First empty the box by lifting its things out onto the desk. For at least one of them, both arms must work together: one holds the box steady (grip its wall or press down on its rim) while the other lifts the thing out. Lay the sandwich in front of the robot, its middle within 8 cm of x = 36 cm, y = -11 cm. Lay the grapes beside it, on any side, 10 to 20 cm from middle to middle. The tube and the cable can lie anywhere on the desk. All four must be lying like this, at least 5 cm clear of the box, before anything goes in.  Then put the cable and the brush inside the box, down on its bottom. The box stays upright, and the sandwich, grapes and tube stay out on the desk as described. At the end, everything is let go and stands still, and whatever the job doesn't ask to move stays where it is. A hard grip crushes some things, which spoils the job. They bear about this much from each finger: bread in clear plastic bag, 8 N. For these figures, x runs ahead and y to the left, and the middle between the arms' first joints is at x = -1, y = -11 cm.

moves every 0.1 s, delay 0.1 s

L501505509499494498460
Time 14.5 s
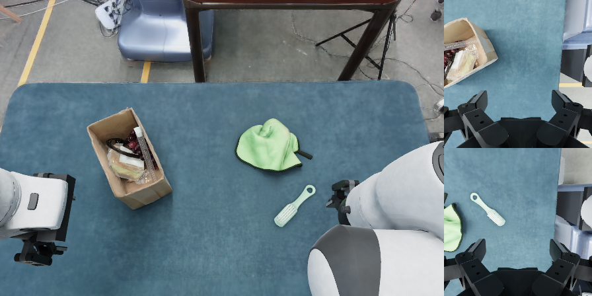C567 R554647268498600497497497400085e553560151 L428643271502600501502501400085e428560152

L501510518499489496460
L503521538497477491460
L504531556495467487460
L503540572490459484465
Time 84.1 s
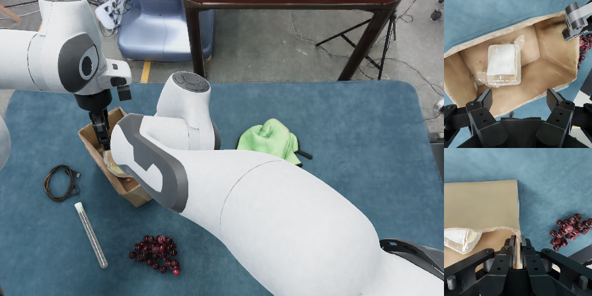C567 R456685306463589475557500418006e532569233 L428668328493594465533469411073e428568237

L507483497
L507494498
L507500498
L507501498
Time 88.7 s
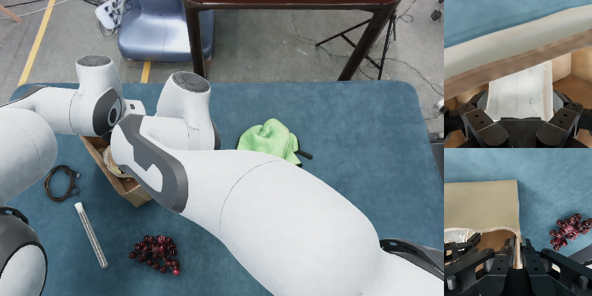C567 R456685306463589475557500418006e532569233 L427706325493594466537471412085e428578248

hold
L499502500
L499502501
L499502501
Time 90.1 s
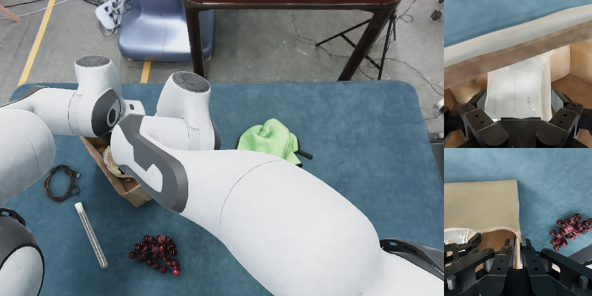C567 R456685306463589475557500418006e532569233 L427707324493594466537471412085e428578248

L499501502
L499500502
L499499502
L499499502
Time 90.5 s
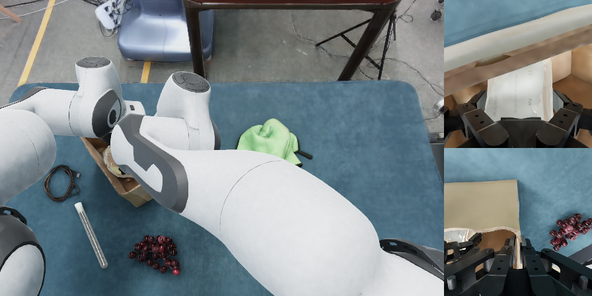C567 R456685306463589475557500418006e532569233 L427707325494594466537471412085e428578248

hold
hold
hold
hold
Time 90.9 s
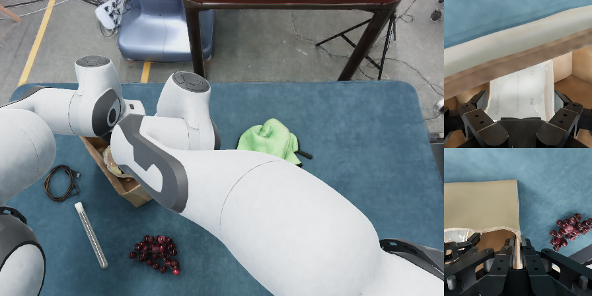C567 R456685306463589475557500418006e532569233 L427707325493594466537471412085e428578248

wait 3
L500499499499501500487
L500500499499501500487
L500500499499500500491
hold
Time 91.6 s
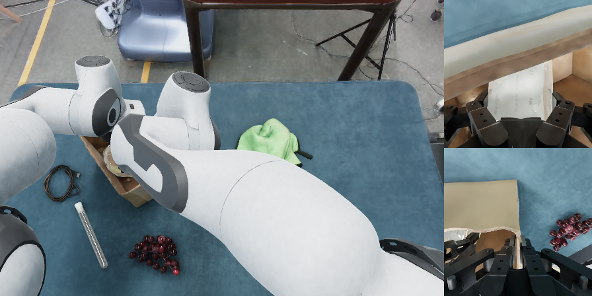C567 R456685306463589475557500418006e532569233 L427707325493594466537471412072e428578248

hold
hold
hold
hold
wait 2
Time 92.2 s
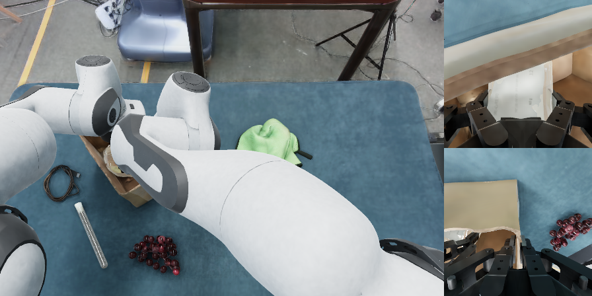C567 R456685306463589475557500418006e532569233 L427707325493594465537470412072e428579249

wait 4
L501496500
L502491500
L502488501
L503485502
L503486503
L503487503
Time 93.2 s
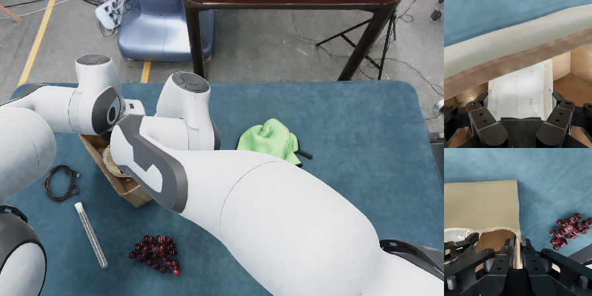C567 R455685306463589475557500418006e532569233 L426706325493593464537469412072e428579249

L503489502
L503490501
L503491500
L503493500
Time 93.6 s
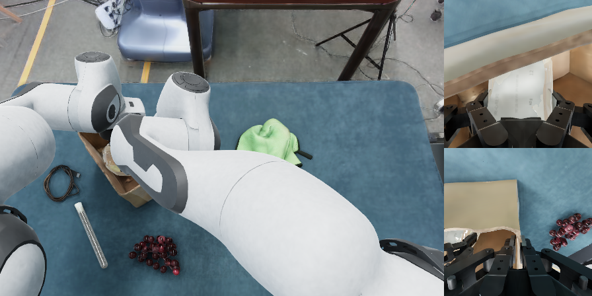C567 R455685306463589474557500418006e532569233 L427705326493593465537470412072e428578248

L502495499
L501499498
L501501497
L501503497
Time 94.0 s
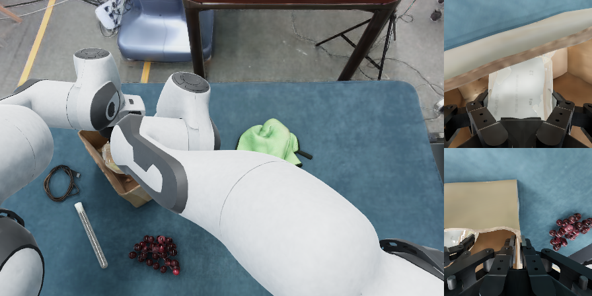C567 R455685306463589474557500418006e532569233 L427703326493594466537470412072e428577247

L501502497
L501501499
L501501500
hold
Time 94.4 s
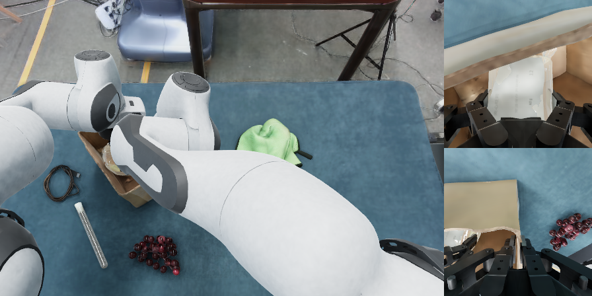C567 R455685306463589474557500418006e532569233 L427703325493593465537470412072e428577247

hold
L500491502
L500481502
L501465502
L501451501
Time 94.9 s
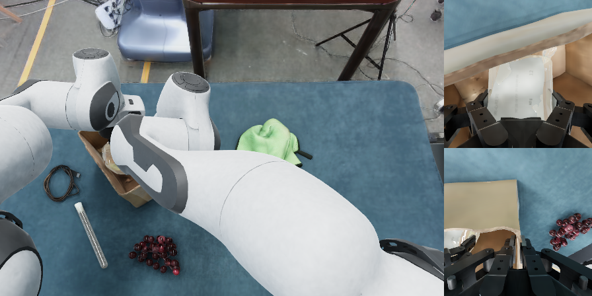C567 R455685306463589474557500418006e532569233 L427700326493594466537471412072e428575245

L502441500
L502436501
L503436501
L502437502
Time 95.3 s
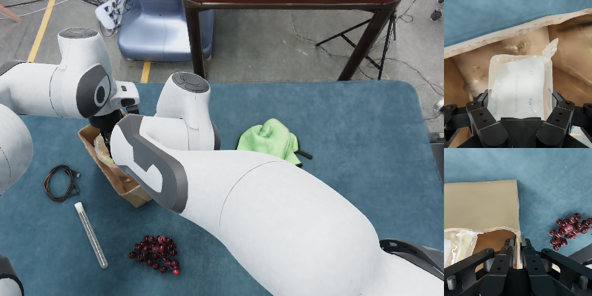C567 R455685306463589474557500418006e532569233 L428683326493594466538471412072e428570239

L502443503
L502448503
L502461504
L502472503
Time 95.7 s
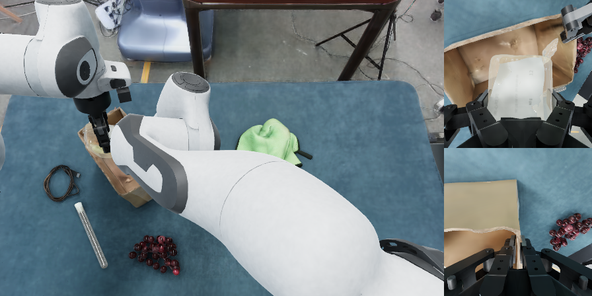C567 R455685306463589474557500418006e532569233 L428668326494594467538472412072e428566234

L501485503
L500494503
L500499503
L500500503
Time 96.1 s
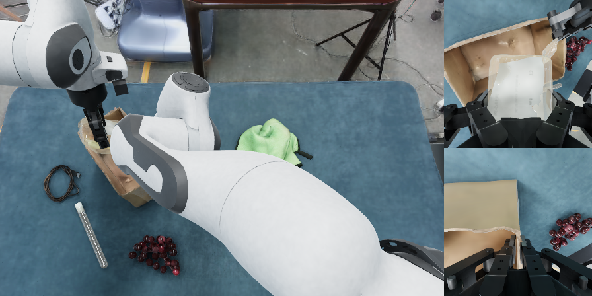C567 R455685306463589474557500418006e532569233 L429662326494594467538472412072e429565233

L500500504
L500500504
L500501505
L500502504
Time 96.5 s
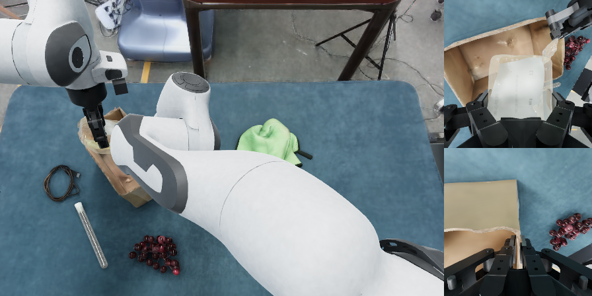C567 R455685306463589474557500418006e532569233 L429662326494594466537470412072e429565233

L500503503
L500502502
hold
hold
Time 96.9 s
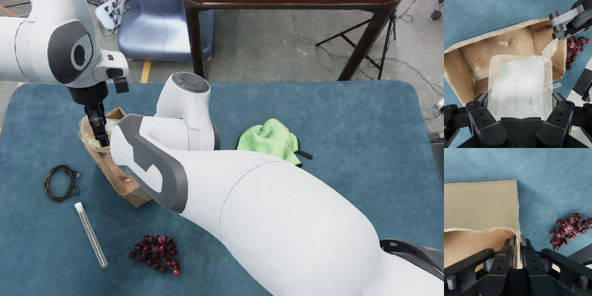C567 R455685306463589474557500418006e532569233 L429663327494594465537470412072e429566235

L500498499
L499498499
L499499498
L499499498
L499499498
L499499498
L499499498
R501501500499500500540 L499499498
R501501500499500500540 L499499498
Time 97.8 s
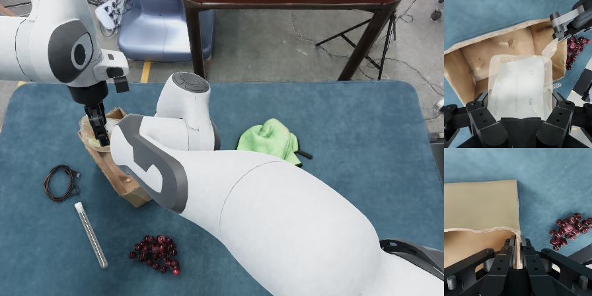C567 R456685305463589474557500418008e532569233 L429662327494594465537470412072e429566235

R501500501500500500540 L499499498
R500496506501500500539 L499499498
R499492510502501501531
R499492511502501501522
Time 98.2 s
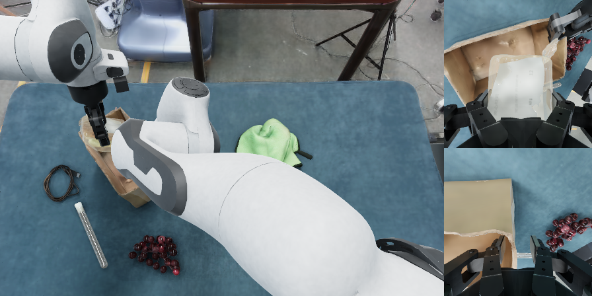C567 R456687303463589473557498418039e532569233 L429662327494594465537470412072e429566235

R500493510501501500513 L500501498
R501495507
R501497503
hold
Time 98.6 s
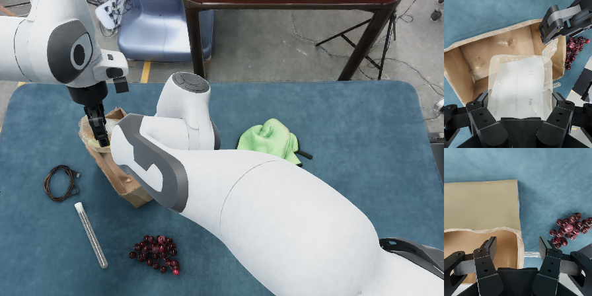C567 R455685306462589474556500417057e532569233 L429662326494593465537470412072e429566234

R501501499
R502501498
hold
hold
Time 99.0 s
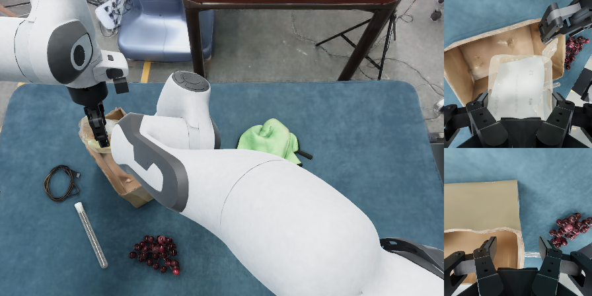C567 R456685306463589474556499417057e532569233 L429662326494593465537470412072e429566234

hold
R503492503
R506483505
R515467509
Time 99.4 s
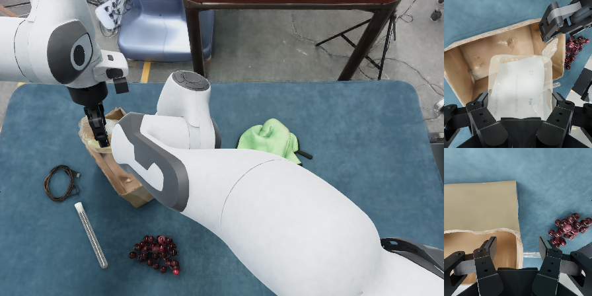C567 R456684306463589473556499417057e533569232 L429662326494593465537470412072e429566234

R523454511
R537454505505499497500
R548459497508499493500
R563473482512498488500 L508501495501504498500
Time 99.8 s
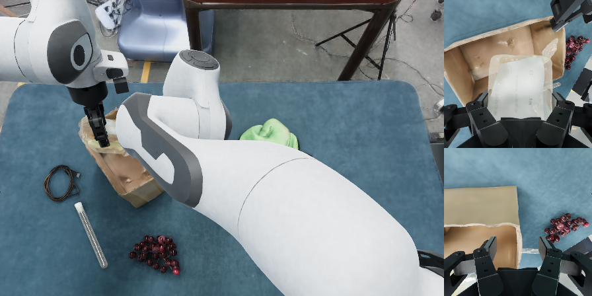C567 R463674310465590475557499418057e535566229 L429662326494594465537470412072e429566234

R573484469514497484500 L516501489501507495500
R581492460516497482500 L533502476502514490500
R584494458519497482500 L547502464503519485500
R585495457520497482500 L561502453504524481500
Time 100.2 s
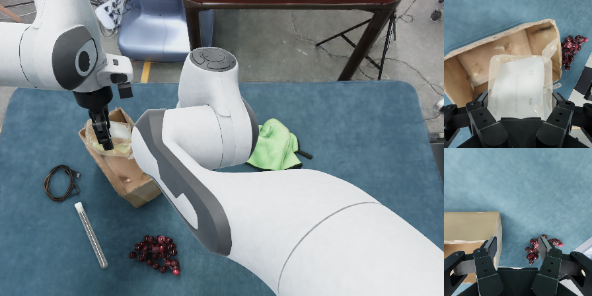C567 R486668305484598486560498420057e542558213 L435663323496594467525469408072e430563230

R586495457520497482500 L567501445505527479500
R586494458520497482500 L569501441507529478500
R585494459520496482500 L569501439508529478500
R582494460520496483500 L567506440510530478500
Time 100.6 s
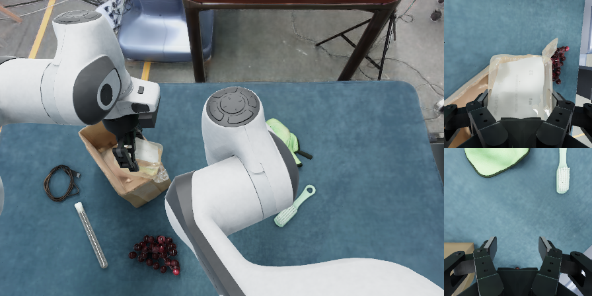C567 R508666296504600500563498422057e548553196 L454664311506595471496471404072e432558219

R579494461519495483500 L566512441511531478500
R568495464517496485500 L561527446512531478500
R558496468515496487500 L557539450513531479500
R541498475513496491500 L549552458514530480500
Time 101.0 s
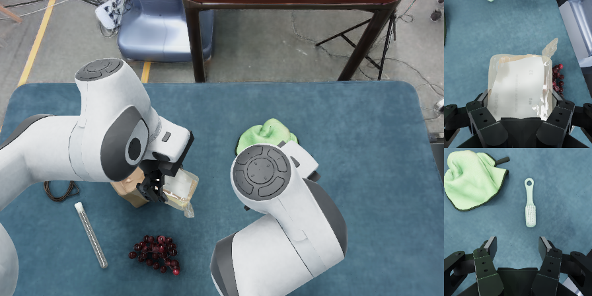C567 R534664286524596516565497424057e552553175 L476670293520595477457488411072e434554207

R528499481510497494500 L542560464514530480500
R514501487508497497500 L530564475510521486500
R505501492506498499500 L521566485505512492500
R500502496504498500500 L513567496502505496500
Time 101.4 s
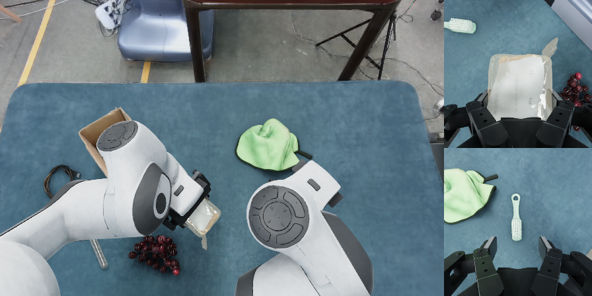C567 R541663282529593522566497425057e553554165 L485688282529594483436506423072e437555208

R499503498503498501500 L511567503500502497500
R499503499503498501500 L511559506499501497500
R499503499503498501500 L511551506499500497500
R499503498503498500500 L512538507499500497500
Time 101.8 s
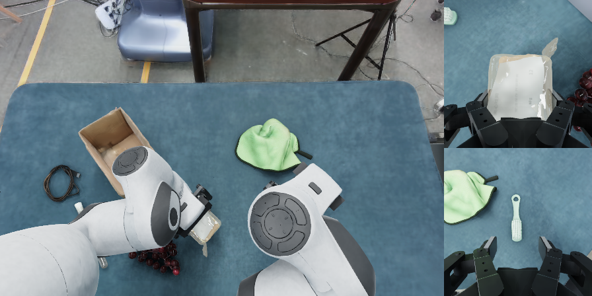C567 R541663282529593523566498425057e553555164 L485704280529594483434506425072e439558218

R499502498 L514528509499500497500
L514517510500500497500
L514509510500500497500
L514505509500499497500
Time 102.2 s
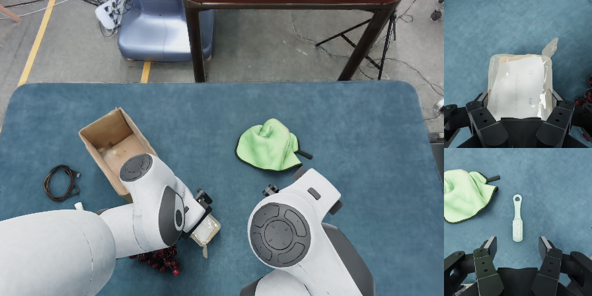C567 R541664281529592526567500426057e552555162 L485712280529594482434506425072e441562225

L513503508500499497500
L512503507499499497500
L512503507499500497500
L510504506
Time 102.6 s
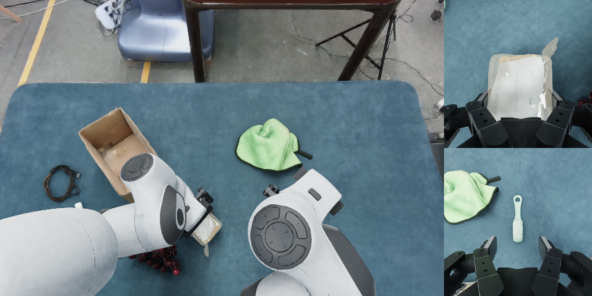C567 R541664281529592526567500426057e552556162 L486712281530594483435507425072e441562226

L508504504
L504503501
hold
hold
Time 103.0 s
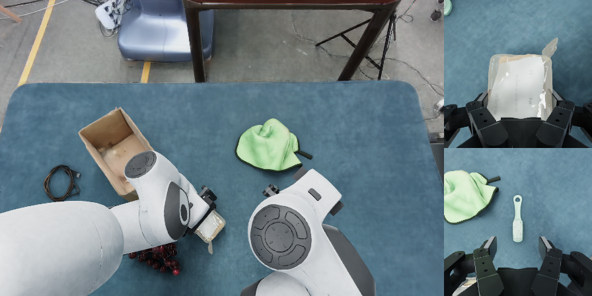C567 R541664281529592526567500426057e552556162 L488713283531593482435508425072e441563228

L499497499
L499497499
L499497499
L499497498
L499497498
L499497499
L499497499
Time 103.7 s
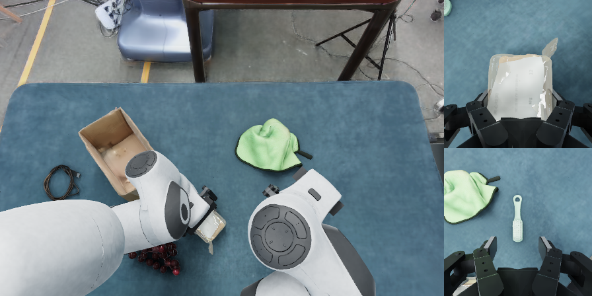C567 R541664281529592526567500426057e552555162 L488713282531593482434507425072e441564229

L498497500
L498498500
L498499499
L498500499
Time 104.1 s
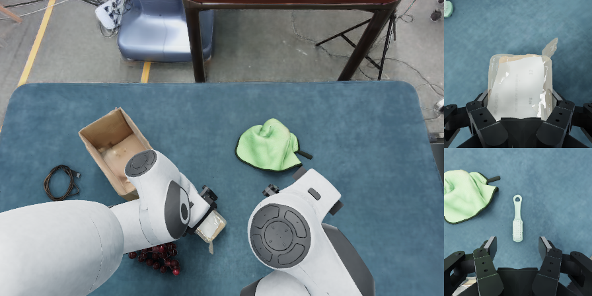C567 R541664281529592526567500426057e552555162 L489712283532593482434508425072e441563228

L498501499
L498501498
L498501498
R502509501 L498501499500499501513
R503519503 L498500500500499500513
R506536505499500501500 L499500500500499500509
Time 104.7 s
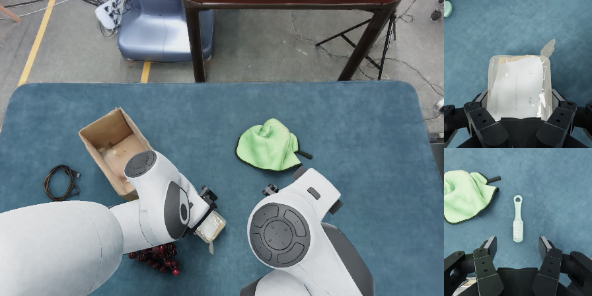C567 R541665282529592527568500426057e552555165 L488713282532593482434507425085e441563228

R508552505
R508563505 L497490501
R507568505 L494480503
R505569505 L487463505500498501500
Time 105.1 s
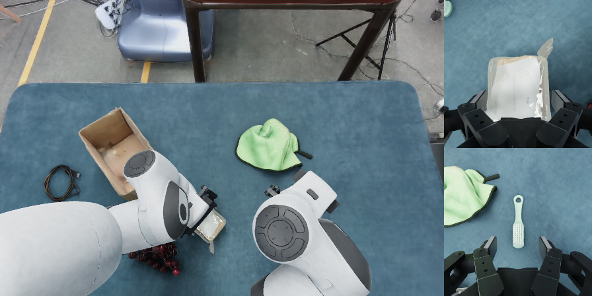C567 R545679284529592527568500427057e549553178 L488711283532593482435508425085e440562226

R504568506 L480450506500497502500
R504567508498500503500 L463439502498490505500
R503565512498501503500 L450433497497482509500
R501559513499501503500 L437432493496476511500
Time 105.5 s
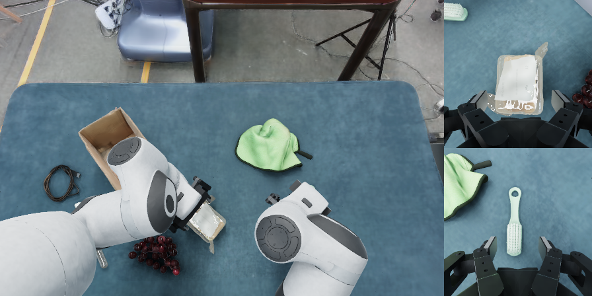C567 R548698285530592527569499428057e550553200 L481696285532593483441505419085e437557214

R499554514499502503500 L431432490495473512500
R498543513499501503500 L425439492495471513500
R499535512 L421446495496469513500
R502526510 L416460502496466514500
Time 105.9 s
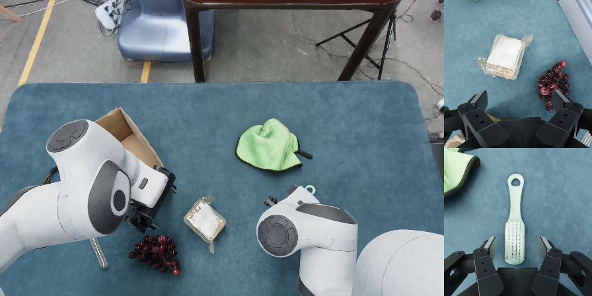C567 R548711286527593526569500428057e555558218 L461677285526595486466496406085e431552196

R503521509 L413472507496463514500
R504513507 L411486513496462514500
R503507506 L410496517496462514500
R503502505 L411501521496462513500
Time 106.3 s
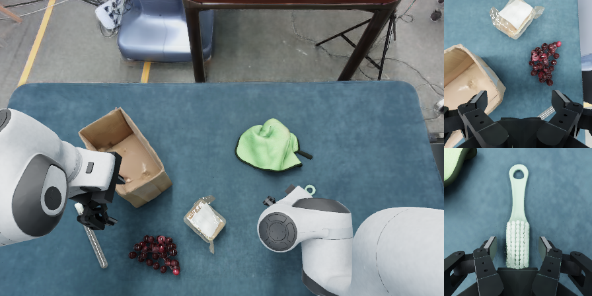C567 R548717288526593525569500427057e558561225 L434669287519598492505491401085e429552187

R504499504 L411503525497462512500
R504498504 L411508532498462512500
R504498503 L410513538498462512500
R504498502 L412523544499465511500
